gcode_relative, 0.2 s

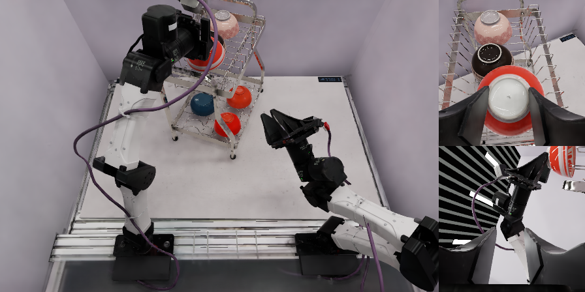R 239 -91 420, 76 41 51, 32 44 -84, 35. L 450 86 489, 87 -43 -23, -45 -89 -1, 50. Camera -177 25 969, 51 2 -86, 0 -100 -3

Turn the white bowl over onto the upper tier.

T1 G91 G1 X0.0 Y0.0 Z0.0 A0.0 B0.0 C0.0 S35.9
T2 G91 G1 X5.8 Y1.9 Z-14.9 A1.3 B2.1 C0.8 S35.0
